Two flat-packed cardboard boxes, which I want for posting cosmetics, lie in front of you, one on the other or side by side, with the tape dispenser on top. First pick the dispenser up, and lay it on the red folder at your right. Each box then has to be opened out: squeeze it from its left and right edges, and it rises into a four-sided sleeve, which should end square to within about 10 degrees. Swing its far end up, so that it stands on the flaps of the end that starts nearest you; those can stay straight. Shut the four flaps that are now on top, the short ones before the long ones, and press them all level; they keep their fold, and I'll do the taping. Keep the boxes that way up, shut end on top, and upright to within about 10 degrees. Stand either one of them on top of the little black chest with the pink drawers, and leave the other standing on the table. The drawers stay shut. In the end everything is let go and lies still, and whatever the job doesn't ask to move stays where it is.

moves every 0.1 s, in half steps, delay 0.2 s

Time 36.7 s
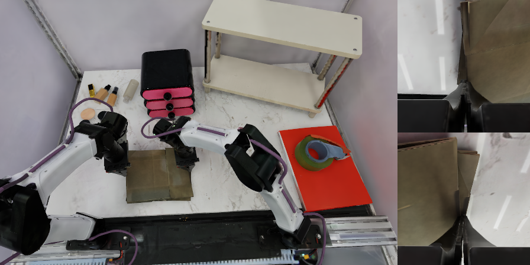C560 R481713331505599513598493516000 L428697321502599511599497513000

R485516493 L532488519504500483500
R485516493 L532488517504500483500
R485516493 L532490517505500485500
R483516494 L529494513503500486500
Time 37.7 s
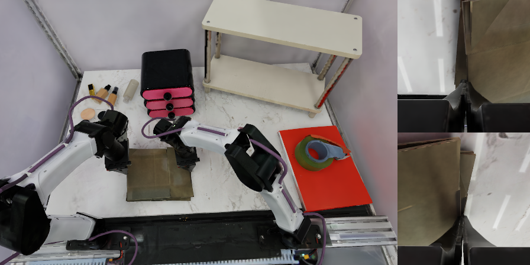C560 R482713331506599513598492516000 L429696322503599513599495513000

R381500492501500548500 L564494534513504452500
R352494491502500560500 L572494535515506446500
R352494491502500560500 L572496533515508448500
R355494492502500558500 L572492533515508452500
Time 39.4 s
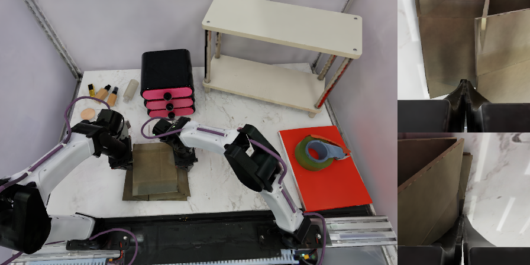C560 R480714331502599513599496516000 L435697325522596515596476512000

R459506494501502514500 L515484505501496506500
R465508493501502512500 L513484505499496506500
R471508495501502510500 L509488505499496506500
R477508494501502508500 L506490503499496506500
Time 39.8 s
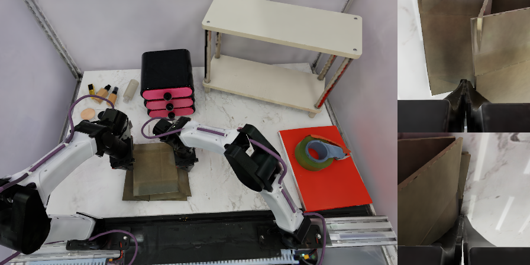C560 R480714331503599512599495516000 L435696325516598515598482511000

R481508496503502506500 L504492504499496506500
R485510495502502504500 L500492502501496508500
R489510495502502502500 L496492502499496510500
R493510495500502500500 L494494503499496510500
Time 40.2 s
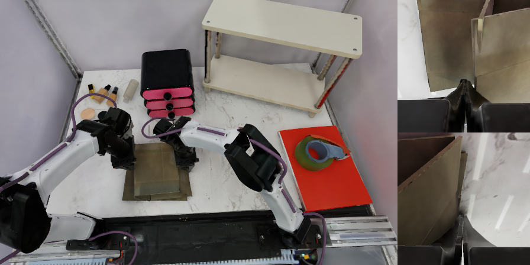C560 R481714331504599512599494516000 L436695324514598514598484512000

R491510495 L492496503499498510500
R491510495 L492498503501498510500
R489510495 L490498505501498508500
R489510495 L488498505501498508500
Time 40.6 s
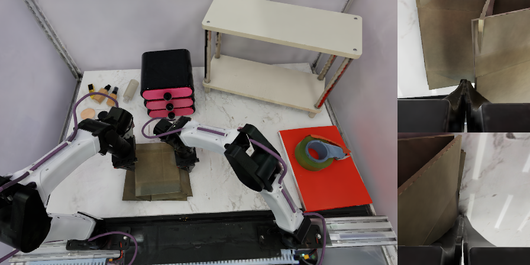C560 R481714331504599512599494516000 L436694324513598513598486513000

R489510495 L488498505501498508500
R489510495 L488498505501498508500
R489510495 L488498505501498508500
R489510495 L488498505501498508500
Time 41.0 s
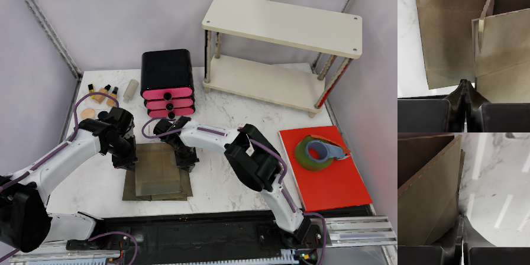C560 R481714331504599512599494516000 L437694324512598513598486513000

R490510497 L488498503503498506500
R490510497 L490500501
R490510497 L492502499
R489510495 L492502499
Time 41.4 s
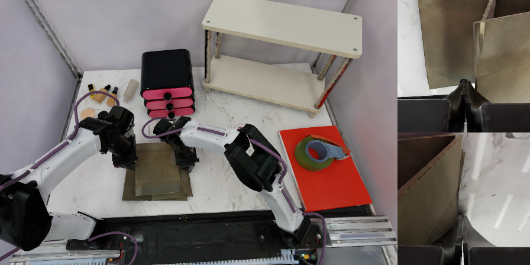C560 R481714331504599512599494516000 L436694325511598514598487514000

R489510495 L492502499
R490510497 L494502497
R490510497 L494502497
R490510497 L495500494
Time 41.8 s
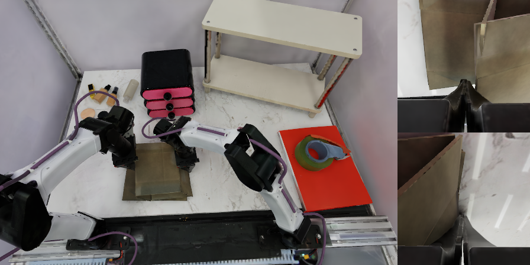C560 R481714331504599512599494516000 L436694325510598514598488514000

R490510497 L495500494
R490510497 L495502494
R490510497 L495502494
R490510497 L497502492
R490510497 L497504492
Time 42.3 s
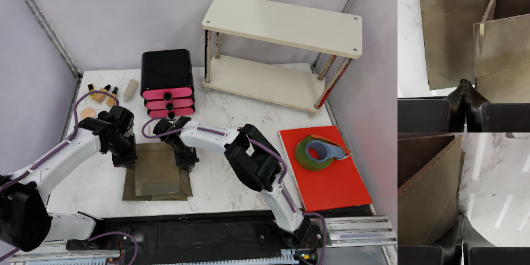C560 R481714331504599512599494516000 L436693325510598515598488514000

R490510497 L497504492
R490510497 L497504494
R490510497 L497504494
R490510497 L497504494
R490510497 L497504494
R490510497 L498502496
R490508497
R490510497
R490510497
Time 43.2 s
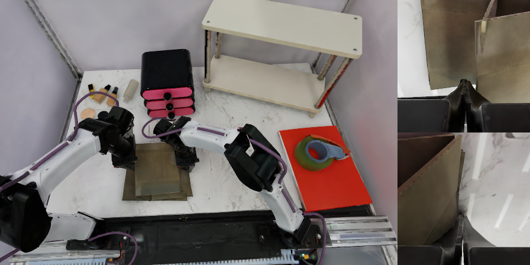C560 R481714331504599512599494516000 L436694325510598515598488513000

R512502497503502506500 L502506498498502502500
R536496496503502510500 L502512496
R564494498501502512500 L518516498498504502500
R586492497499502510500 L534520499
R609494507497500506500 L571520507
R620496512 L596520517
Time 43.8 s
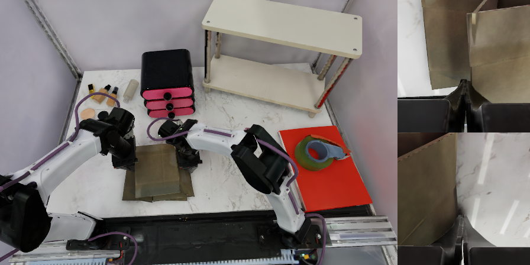C560 R484714330498599514599500514000 L436695324509599513599490511000

R624496514498494502500 L616514531504492498500
R626498512498492502500 L629504543508488495500
R628498511498490500500 L632500549511486493500
R630500509498488500500 L633502547509484493500
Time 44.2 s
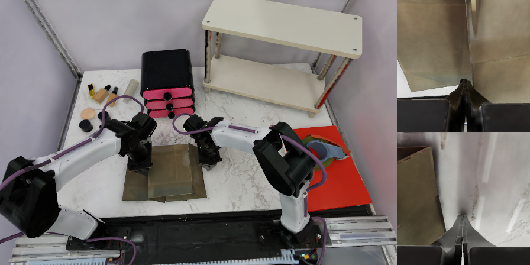C560 R501714333495599513599504510000 L449699322506599508600493505000

R613500507499486506500 L629502541509484489500
R597500500497484512500 L627500542509484487500
R500500500500500500500 L500500500500500500500
R500500500 L500500500
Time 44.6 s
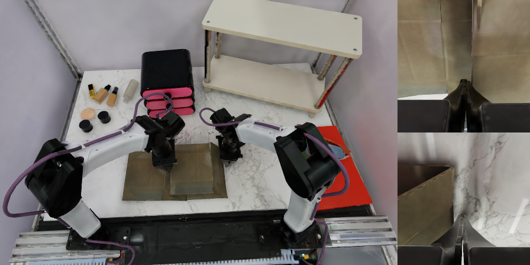C560 R516714336493599513599506508000 L467700326507599511600493505000

R486500499499504494500 L485498495
R490500497 L504492504
L509494507
L511494509
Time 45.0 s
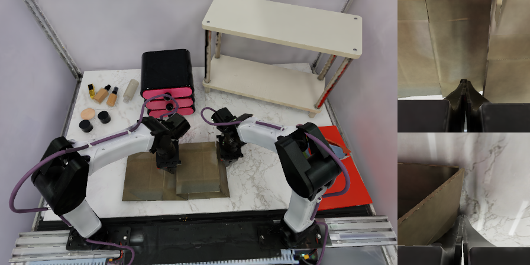C560 R516714336491599513599508509000 L468702325505599510600494505000

L511494509
R504490498 L511494509
R506480497 L511494509
R507472493 L511492509
R511466491497502494500 L509494507
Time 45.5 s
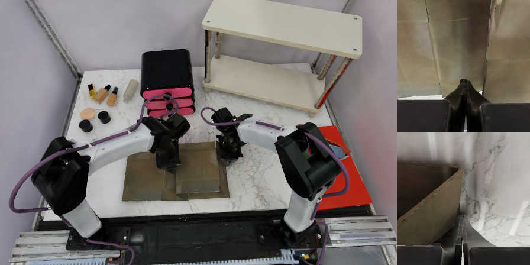C560 R516714336491599513599508508000 L468701325505599510600494505000

R515468484499502492500 L507496507502498496500
R516470482501502492500 L505498506502498498500
R514472482503502494500 L505500506504500498500
R514474481503502494500 L507498507
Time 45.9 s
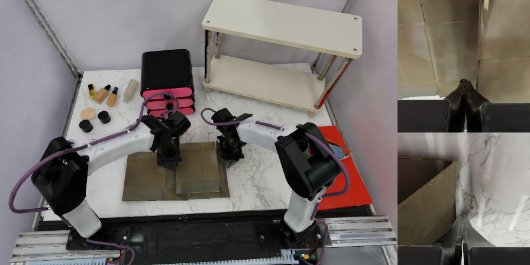C560 R517714335493599510600506508000 L469700326507599511600493505000

R516476476503502494500 L507496509504498496500
R518478476503502494500 L509496509504500496500
R518480474501502494500 L509494509505500493500
R518480476503504494500 L509494511505500493500
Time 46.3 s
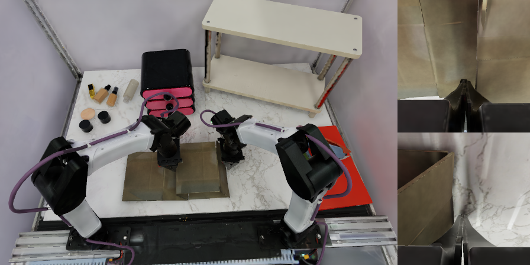C560 R518714333496599511600504507000 L469700326507599512600492505000

R516478480503502494500 L509494509506500495500
R515478484504502496500 L507494507
R511478489 L505494506
R511478491 L505494506
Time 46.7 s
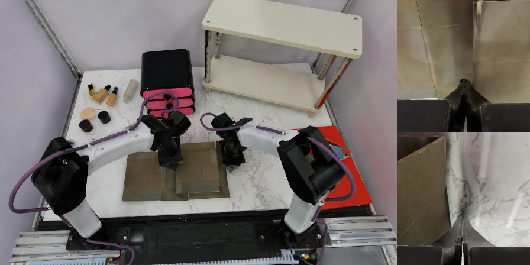C560 R519714331498599511600502506000 L470700327508599513599491504000

R511478491 L505494506
R511478491 L505494506
R509480493 L505494506
R506486495 L505494506
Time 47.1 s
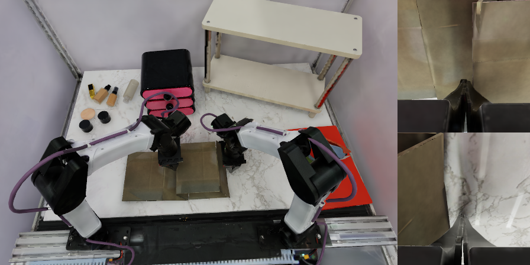C560 R520714330498599511600501506000 L470700327508599513599491504000

R504496496 L504494504
R502502496 L502496502
L502496502
L500496500
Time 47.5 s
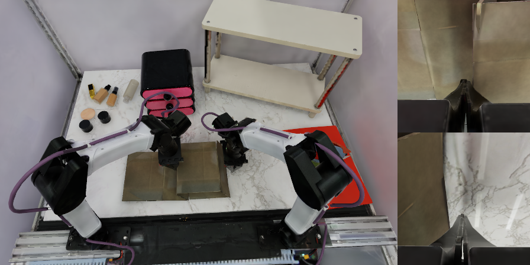C560 R521711329499599512600501506000 L470700327509599514599490504000

hold
hold
hold
hold
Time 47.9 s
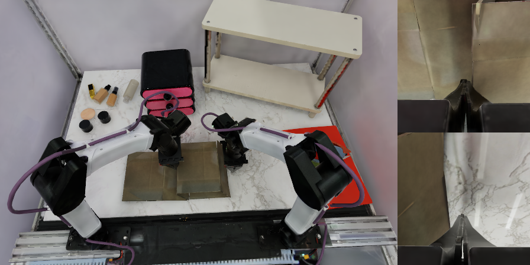C560 R521711329499599512600500506000 L471699328510598515599489504000

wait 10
R492506505499498510500 L520506496498500498500
R487510507500494520500 L540508496495500494500
R483510508499492534500 L554506499497500490500
R482506506498490544500 L567506505498500484500
R483494508499490550500 L563504508500498480500
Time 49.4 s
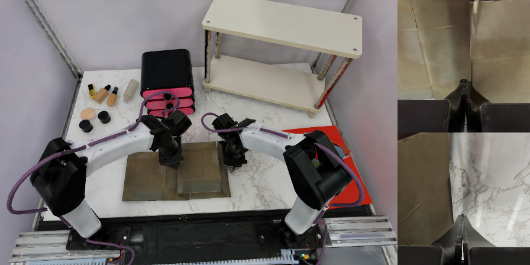C560 R520712329496599512600504506000 L472699327511598514599489503000

R475484511503488554500 L563502512500496476500
R473482511505486548500 L561502512501498474500
R473482511506486544500 L557504510501498474500
R477482510508486535500 L543508508500498476500
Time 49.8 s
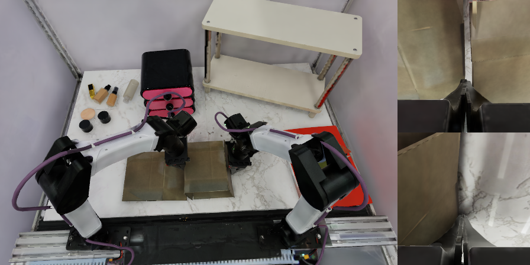C560 R520714329479597508598521505000 L478699327517597514598483502000

R485482510507488529500 L528512501498498478500
R503478508507490525500 L502520496496500476500
R517474508504490524500 L487518495497500472500
R523466510499492526500 L480516502492500463500
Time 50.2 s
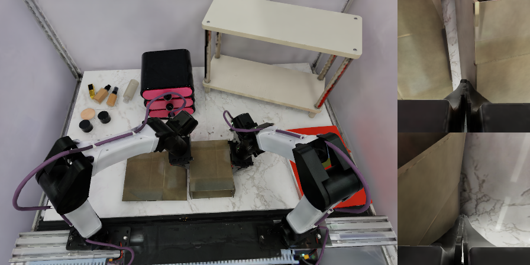C560 R520714329468594507594532507000 L482700328525596515597474500000

R523460510491492531500 L485510512492500457500
R507452505478490538500 L506512518483504449500
R491442509470488545500 L521516514474506444500
R481452508476488539500 L527510509478508456500
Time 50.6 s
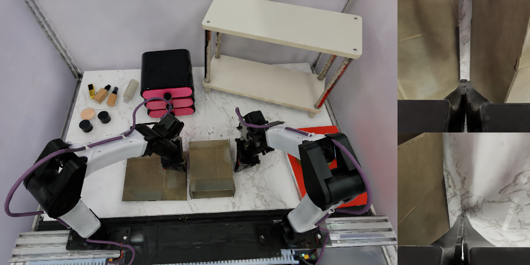C560 R525712330460591505591540505000 L477704327538592510592462505000

R481464494483490530500 L524512500483506472500
R484472483490492521500 L517508490490506483500
R489476489496494517500 L511504493495504488500
R492478497499494514500 L507506493495504492500
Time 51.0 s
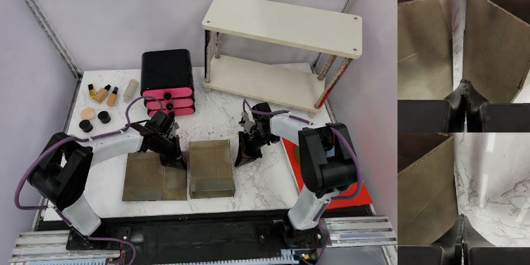C560 R524708332449586494586551502000 L479705329553585503584447508000

R492480501501496512500 L503508494495502494500
R494482503501496510500 L502510496
R495486507503498508500 L498510496
R497490506 L498508500
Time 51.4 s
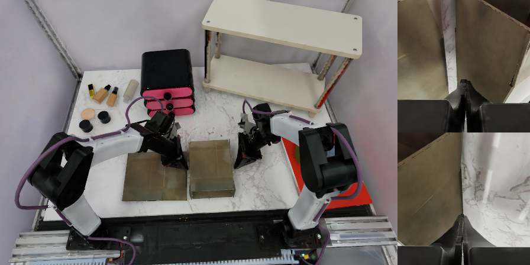C560 R523707331445583492584555502000 L480704329557582501582443507000

R498496504 L498504502
hold
hold
hold
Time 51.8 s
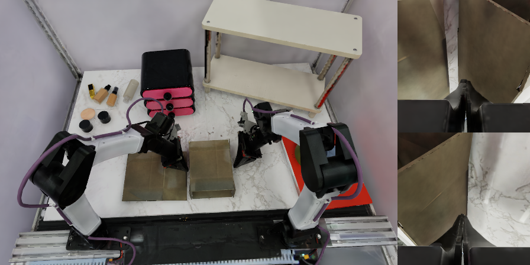C560 R523706332443582492582558504000 L480706328557582500582443508000

hold
R490500499500504498500 L510498503500502500500
R480498496500506500500 L523498506500506500500
R473496495500506500500 L529494507502506498500
R471496495500506502500 L535486511504506496500
R475490494 L533472509505506493500
R481486494500504504500 L533464507505506491500
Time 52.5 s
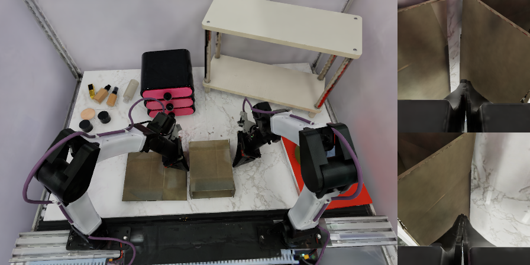C560 R521705332443582492582558502000 L481707329556583499582444509000

R485468493 L527446505505504491500
R485448493499502506500 L522430502503504494500
R487424493503502506500 L522406504509504493500
R487408495509502505500 L522384504515504492500
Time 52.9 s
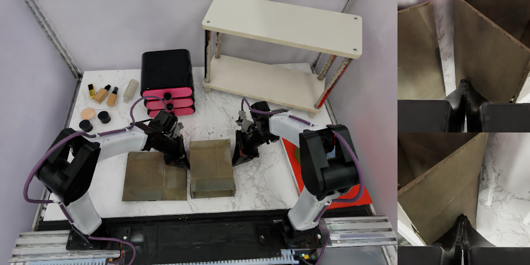C560 R520703332442581493581558502000 L483706330557582499582443507000

R488402497521502506500 L523372506529504491500
R490404497529500505500 L523370510542502494500
R490414501537500504500 L525378510552502495500
R490424505543500504500 L526384516558500496500
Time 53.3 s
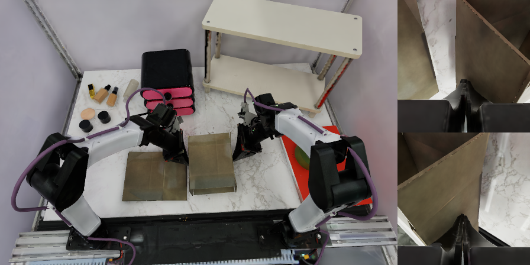C560 R520691332441581500580559506000 L483695330557582502582443505000

R489440511549498503500 L524400518562498496500
R489454515551496505500 L524410522564496496500
R490474517553494505500 L524426522566494495500
R488486521553492505500 L524438522566492495500
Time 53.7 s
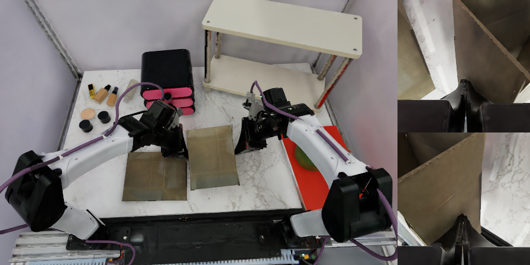C560 R520678333439578517579558519000 L484684330556581520583445491000

R489490527557490506500 L524442524568490495500
R487484531561490506500 L523440528570488493500
R489480535565490506500 L523434532572486493500
R490476537565490508500 L523428534571486491500
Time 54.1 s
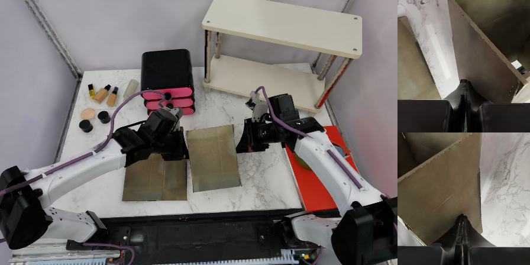C560 R521676333437571532577554533000 L484680330552576539585452478000

R490478539567490507500 L523428534571484491500
R490480539565490508500 L521428534571484489500
R490484537565490510500 L523434530571486489500
R492484537567490511500 L523434530571486489500
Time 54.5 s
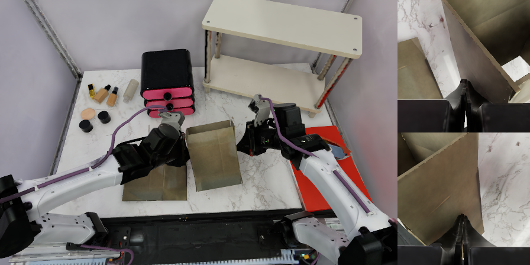C560 R521674335434559546574544550000 L484679330548565559588464469000

R489486535568488515500 L523434528573486489500
R489482533570486517500 L523434526573484489500
R487478531570486517500 L520436524573484489500
R485472530572484517500 L520440524571482489500
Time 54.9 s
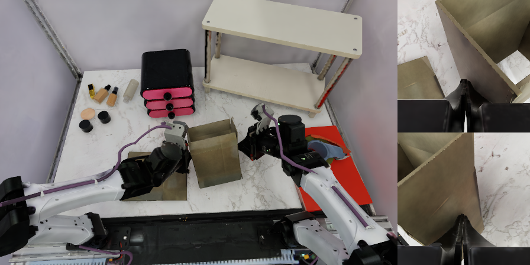C560 R522677337431544557572532562000 L485680331544549575590478461000

R484466526574484517500 L518442520569482489500
R484464524576482517500 L516440519569484489500
R483462516560484514500 L515432513553488485500
R483458510545486512500 L513426511536490478500
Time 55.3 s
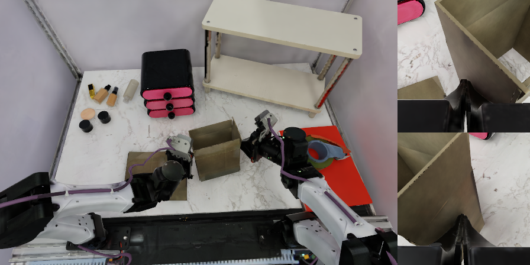C560 R523679341427525564568519570000 L486682333539527588592496460000

R484450504535490509500 L513422507523492474500
R486462497525490506500 L512434501516496474500
R487482491515492505500 L514450497510500479500
R487490489508492503500 L515460492506502483500
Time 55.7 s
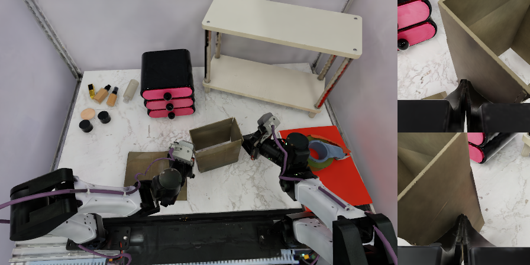C560 R522676344425511565566509574000 L486679335535513593593503464000

R487496489506492503500 L515466492505502485500
R489498489502492502500 L515472492503504488500
R489500489500492502500 L514476495503504488500
R489500489498494502500 L514480497503506490500
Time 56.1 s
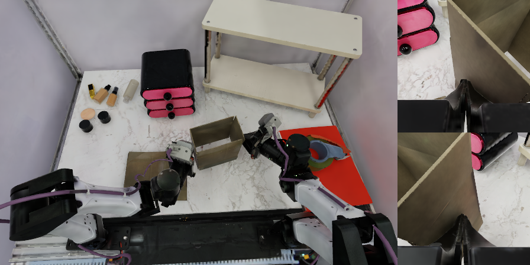C560 R522674344425507565566505575000 L486676335534509594594501466000

R489502489498494502500 L514486497501506492500
R489502489498494502500 L514492495500506496500
R491502489496494500500 L514496495500506496500
R489504491496494500500 L514496495500506496500
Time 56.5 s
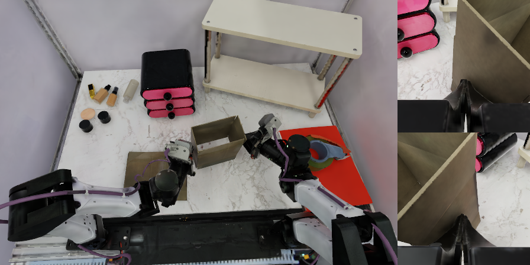C560 R522674344425506565566504575000 L486674336533506594594498467000

R489504491496494500500 L514496495500506498500
R489504491496494500500 L514498495498508498500
R489504491496494500500 L514498495498508498500
R489532491496494500500 L516526496498508498500
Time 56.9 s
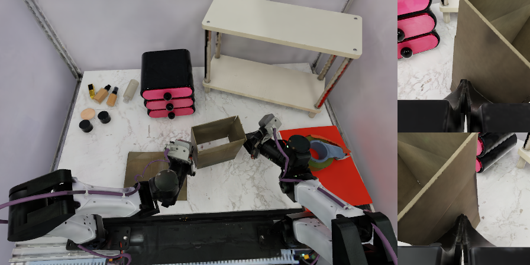C560 R522674344425506565566504575000 L486674335533506594594498467000

R489560491496494500500 L516554496498508498500
R491576491496494500500 L516574496498508498500
R491568491498494502500 L516578496500508498500
R492528497508494503500 L514550495499508492500
R494498503515496505500 L512530495501508490500
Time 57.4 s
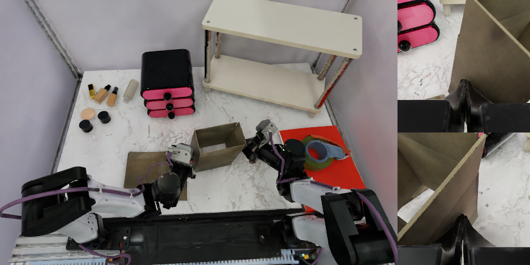C560 R522686343425511565566509575000 L486681335533508594595500467000

R504492504510496503500 L499516492499508492500
R517492504504498502500 L489514491495506494500
R529492509500500500500 L475516490492506499500
R544492520498506498500 L461516492490502501500
